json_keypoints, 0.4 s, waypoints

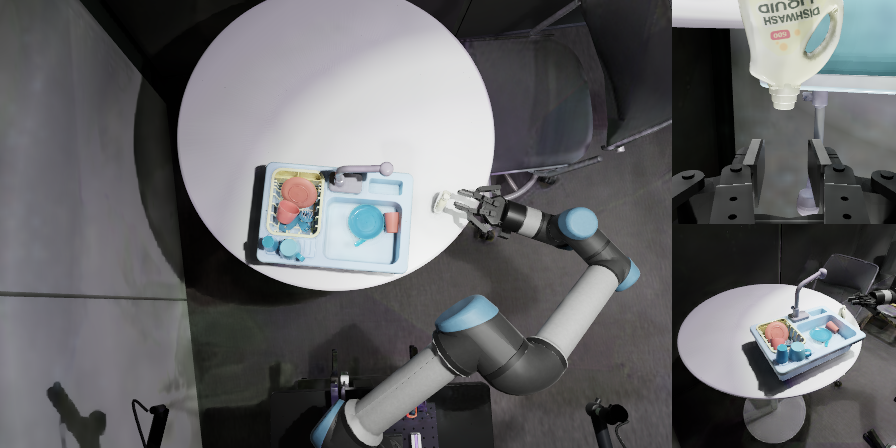R 667 -254 119, 38 93 0, -93 38 0, 26. Camera 413 88 1475, 15 -1 -99, -5 -100 0
{"arm": {"points": [621.6, -364.6, 119.0, 688.1, -262.2, 118.9, 645.7, -244.9, 119.0]}}

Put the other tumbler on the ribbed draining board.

{"arm": {"points": [625.0, -313.0, 148.8, 666.4, -198.2, 142.7, 623.6, -192.7, 127.7]}}
